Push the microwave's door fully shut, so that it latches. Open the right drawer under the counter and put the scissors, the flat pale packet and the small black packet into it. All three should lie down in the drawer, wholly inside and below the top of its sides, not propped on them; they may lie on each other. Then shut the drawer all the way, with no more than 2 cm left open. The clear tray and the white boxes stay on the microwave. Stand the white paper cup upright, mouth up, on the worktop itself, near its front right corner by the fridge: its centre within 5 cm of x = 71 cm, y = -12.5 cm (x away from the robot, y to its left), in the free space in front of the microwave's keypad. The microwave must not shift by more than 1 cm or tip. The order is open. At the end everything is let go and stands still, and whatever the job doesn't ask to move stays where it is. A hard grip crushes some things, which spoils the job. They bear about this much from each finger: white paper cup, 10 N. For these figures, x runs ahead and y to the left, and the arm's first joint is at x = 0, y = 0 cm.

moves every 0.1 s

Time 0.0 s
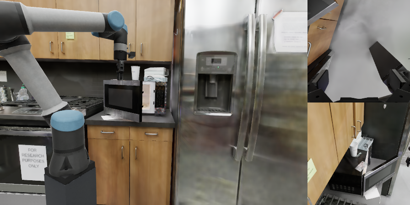C507 R450495470498600500532501405085

R502503506502496497460
R503505511505492495460
R507511524510483489460
R509517534514476484490
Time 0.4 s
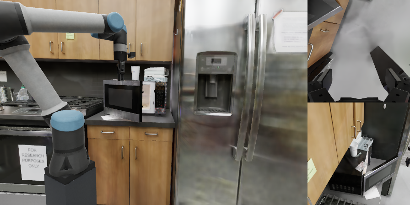C507 R451496473502600504538503408068

R512522544518469479460
R513525551520464476460
R514526556522461474460
R514527558523459472460
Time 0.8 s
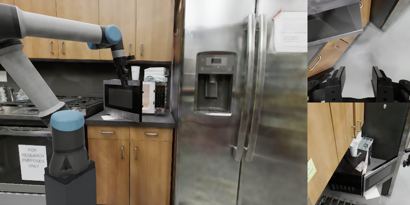C507 R455501485517596523563507423033

R513525555522461474461
R513523552521464475473
R514518546516472481487
R517514540513479486494
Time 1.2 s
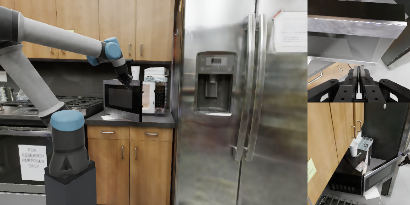C507 R459506498526585545584503446002

R520511536509486491500
R522508533507490495500
R527507537509491496500
R531506541510491497500
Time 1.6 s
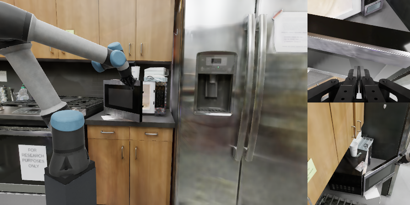C507 R465508507526580555590501456001

R537505549514489497499
R541504556517487496499
R541504562519485496499
R541504566520484495499
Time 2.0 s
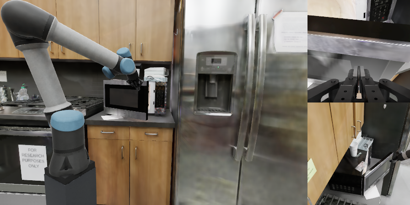C507 R474508520522571567594503465001

R538504570521484495499
R535504572521484495499
R531504574521484495499
R527504575521484495499
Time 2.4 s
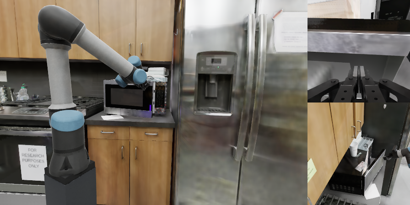C507 R483509537515557581598504479001

R523504576521483495499
R518504577521483495499
R513504568519485495499
R509504559516487496499
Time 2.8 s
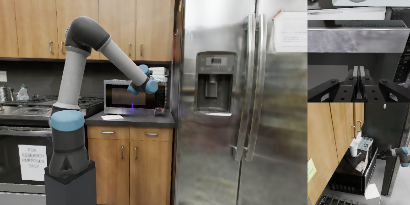C507 R489509555506541591600502493001

R505504541511491498499
R502504526507495499499
R501503514503497500499
R500503507
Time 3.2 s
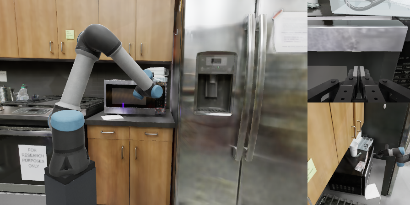C507 R490509563502534594600500498001

R499502504
R499502502
R499502501
R499502501
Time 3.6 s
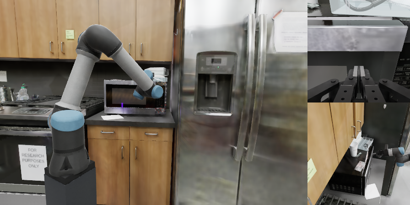C507 R490510564501534594600500499001

R499502500
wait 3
R499501503
R499501507
R499501511
R499501513
R498500514
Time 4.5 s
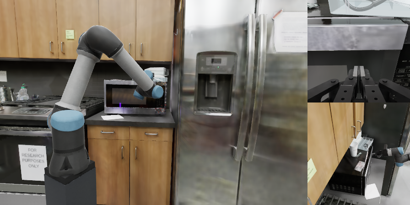C507 R490510566501534594600500499001

R498500515
R498500511
R498500508
R499500505
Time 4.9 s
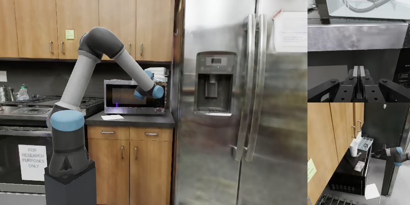C507 R490510569501535594600500499001

R499500502
hold
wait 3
R499496491502502500499
R498493483502503499499
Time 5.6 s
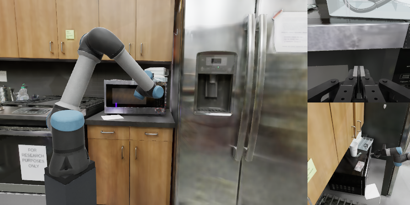C507 R489510569501534594600501499001

R491478474505506499540
R485465468507509499540
R474446473508512499540
R464431479510514498540
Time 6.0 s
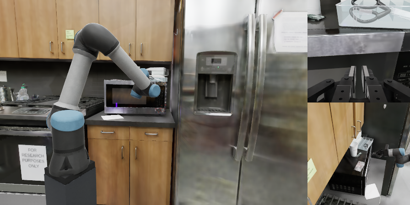C507 R486503563507530595600500492018

R455422490510515498540
R449417497510516498540
R444421514510514499540
R441428528509513499540
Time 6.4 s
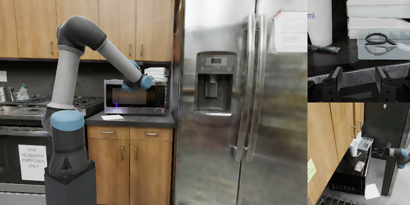C507 R474485563519523595598500480053

R442443547507509499538
R443456562505507499526
R448469569503504499512
R453480572502502500505
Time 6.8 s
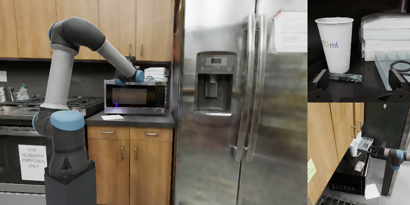C507 R460474577526518595597500474084

R462488562
R470492552
R481495535
R489497521
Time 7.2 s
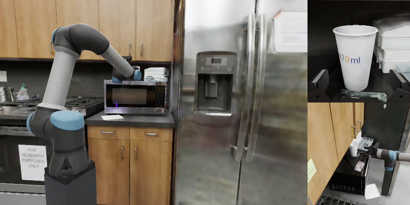C507 R453471590526518595596500474085

R495498511
R499499505
R500500502
hold
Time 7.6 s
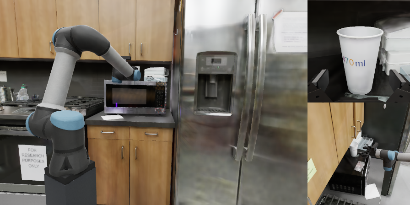C507 R452471592526518595596500474085

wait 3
R503500508
R506501517
R509503528
R511505537
R511506541
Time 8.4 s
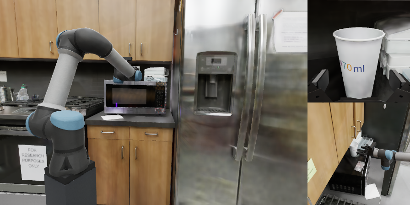C507 R454472598526517595596500473085

R511507543
R510507540
R509507537
R507506531
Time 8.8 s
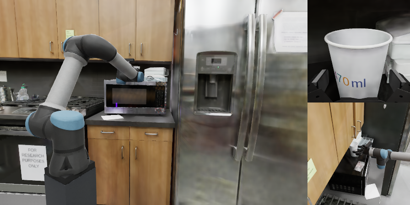C507 R457473608526517595596500473085

R506506526
R504504517
R502503511
R501502506500500500494
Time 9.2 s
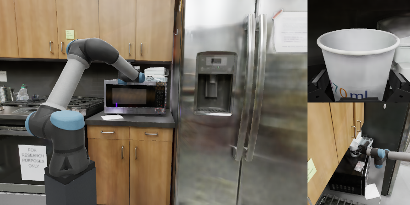C507 R458474613526517595596500473085

R500501503500500500494
R500495502500500500494
R500488501
R500481500
